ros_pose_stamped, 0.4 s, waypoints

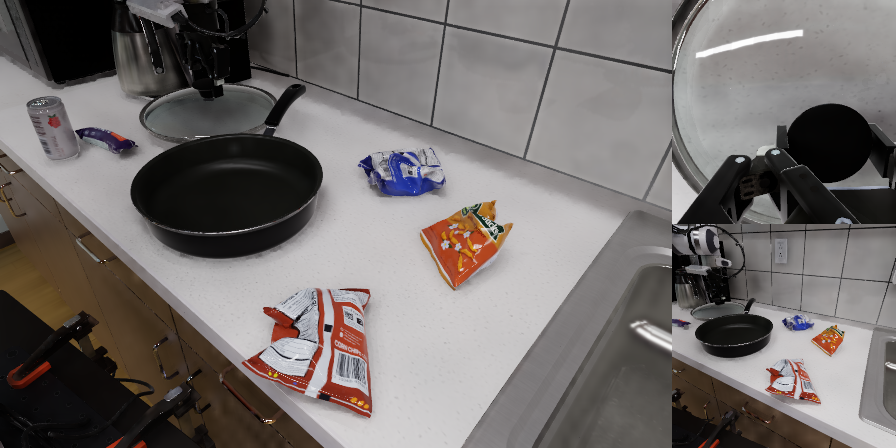R 665 290 77, -2 0 -100, 15 99 0, 59. Camera 57 -428 427, 66 45 -60, 56 -83 1
pose: {position: {x: 0.6646, y: 0.2896, z: 0.0771}, orientation: {x: -0.076, y: -0.997, z: -0.001, w: 0.008}}
gripper: {position: 0.0588}

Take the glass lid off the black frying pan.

pose: {position: {x: 0.6712, y: 0.2965, z: 0.0894}, orientation: {x: -0.075, y: -0.997, z: 0.001, w: 0.003}}
gripper: {position: 0.0192}
